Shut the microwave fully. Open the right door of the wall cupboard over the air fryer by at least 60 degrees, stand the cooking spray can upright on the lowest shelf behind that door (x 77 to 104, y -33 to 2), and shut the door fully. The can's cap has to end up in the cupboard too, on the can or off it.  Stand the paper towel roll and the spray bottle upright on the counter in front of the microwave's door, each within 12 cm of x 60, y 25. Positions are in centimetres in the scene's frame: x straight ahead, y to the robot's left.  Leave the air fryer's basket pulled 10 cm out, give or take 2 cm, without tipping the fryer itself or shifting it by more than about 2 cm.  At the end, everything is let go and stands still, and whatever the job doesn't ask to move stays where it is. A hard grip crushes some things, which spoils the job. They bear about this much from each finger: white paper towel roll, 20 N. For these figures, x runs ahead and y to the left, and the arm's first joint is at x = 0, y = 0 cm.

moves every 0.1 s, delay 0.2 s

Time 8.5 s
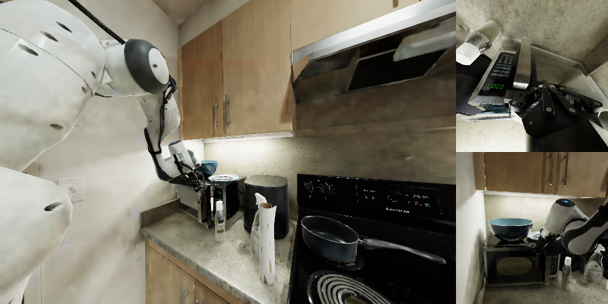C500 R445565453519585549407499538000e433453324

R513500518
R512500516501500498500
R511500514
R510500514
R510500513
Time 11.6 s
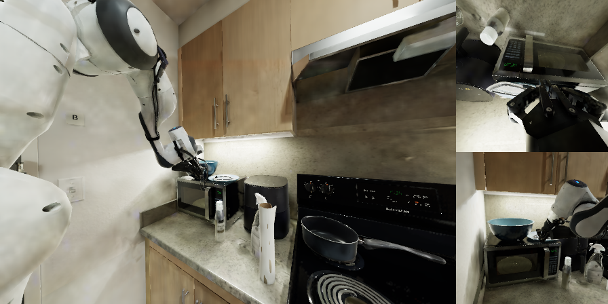C500 R453541449524579556409498541010e431445310

R520430451505510496507
R520431455505510496513
R520431459505510496507
R520432464505510496508
R521432468504510496500
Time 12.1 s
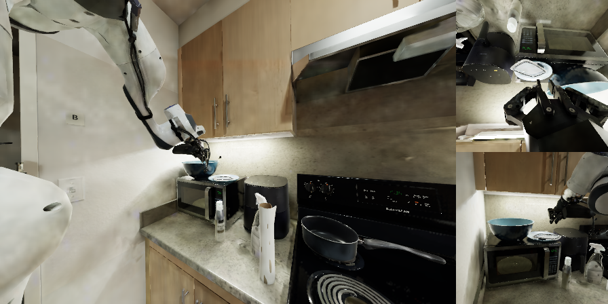C500 R462514439533573560413499549029e429438291

R521432473504510496506
R522430479504509496500
R522429484504509496507
R522429487503509496500
R522429490503508496505
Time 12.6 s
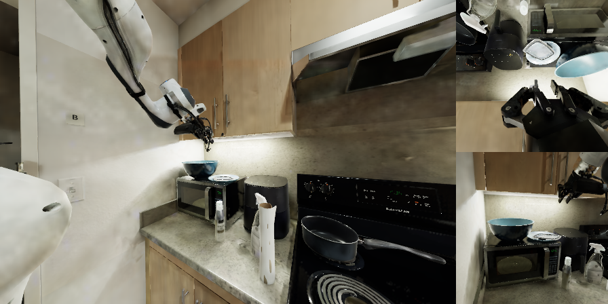C500 R471486432543566562418499558039e427436278

R522429492502507496500
R522429493502507496506
R522429494502507496500
R515452495501506497500
R508475497499504498500
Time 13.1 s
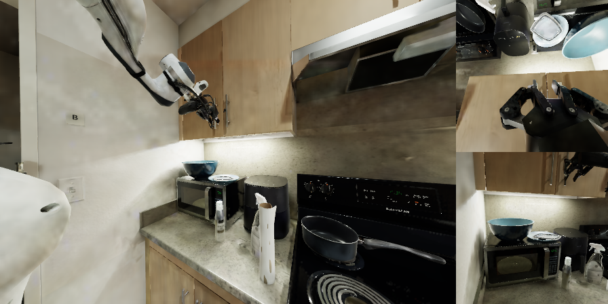C500 R479458431551559562424498565047e427435275

R503495499498502499500
R501504500497501499500
R500505500497501500500
R500503498
R499501498
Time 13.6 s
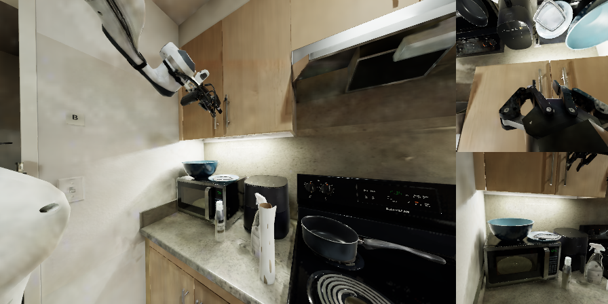C500 R482448430554557562426498567048e427435276

R499500498
R499500498
hold
hold
hold
